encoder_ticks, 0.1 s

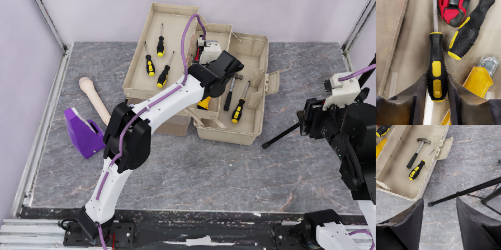R joints 10 40 57 -37 1 0, 248 -255 306, 92 17 -34, 18 -98 0, 46. L joints -43 128 117 -46 -44 -32, 452 21 145, 75 23 -62, 13 -97 -21, 24. Camera -169 17 962, 50 3 -87, 2 -100 -3
2167,2505,2697,1631,2054,2052,46,1555,3510,3374,1530,1552,1684,24

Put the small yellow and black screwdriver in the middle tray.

2167,2505,2697,1631,2054,2052,46,1554,3501,3374,1520,1549,1683,0
